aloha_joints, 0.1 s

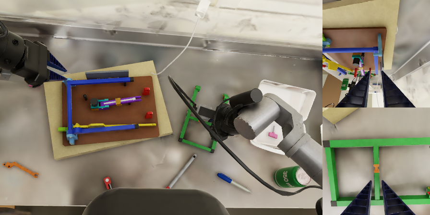R joints -46 -72 52 -102 -74 61 -124, 388 -278 19, 18 22 -96, 95 -29 11, 23. L joints -60 58 -35 -64 102 82 -21, 480 201 149, 7 -52 -85, 99 14 0, 25. Camera 142 10 878, 32 -13 -94, 1 -99 14
[-1.049, 1.004, -0.606, -1.118, 1.777, 1.435, -0.369, 0.24, -0.800, -1.256, 0.910, -1.778, -1.300, 1.066, -2.157, 0.22]

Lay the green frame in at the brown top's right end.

[-1.049, 1.004, -0.606, -1.118, 1.777, 1.435, -0.369, 0.25, -0.803, -1.251, 0.914, -1.780, -1.288, 1.071, -2.147, 0.00]
